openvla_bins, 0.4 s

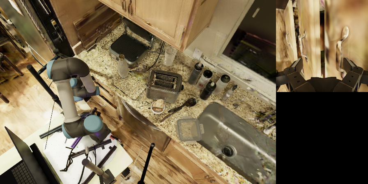R -438 -82 1810, 34 -2 94, 54 -82 -21, 85. Camera 1435, 0 -46 -89

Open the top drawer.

130 126 131 128 131 128 255
